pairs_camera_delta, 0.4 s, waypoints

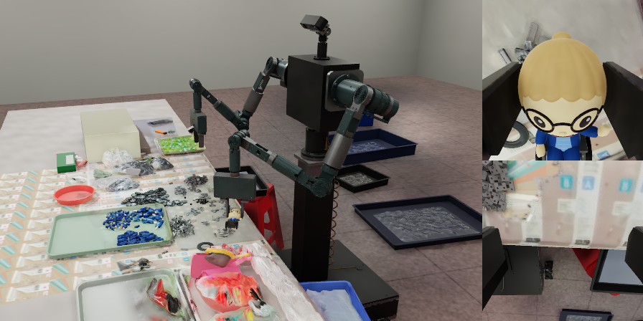R -210 -91 2338, 0 94 35, -34 -33 88, 80. L -22 199 1757, 0 94 33, 98 6 -19, 46. Camera 871, 0 -94 -34

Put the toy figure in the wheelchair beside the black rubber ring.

R: position x=+0 y=+0 z=+0 rotation rx=+0.0 ry=-0.1 rz=-0.1 | L: position x=-20 y=+26 z=-38 rotation rx=-0.2 ry=+16.2 rz=+5.0 grip=-7
